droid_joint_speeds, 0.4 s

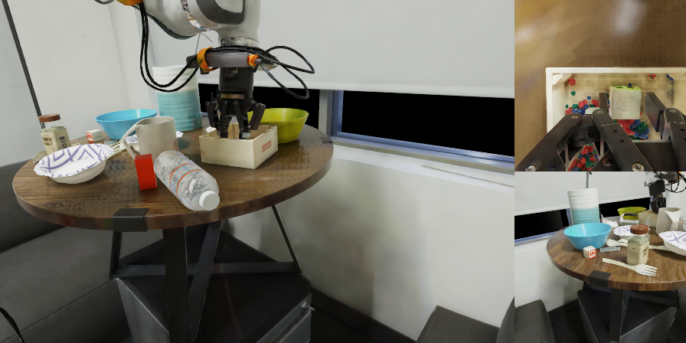R joints -15 27 5 -88 -10 97 -19, 592 -149 39, -28 -6 -96, -20 98 0, 42. Camera 93 -595 238, 74 56 -37, 59 -81 -5

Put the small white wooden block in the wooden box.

[0.01, -0.05, 0.01, 0.10, 0.01, -0.15, 0.00, 0.52]
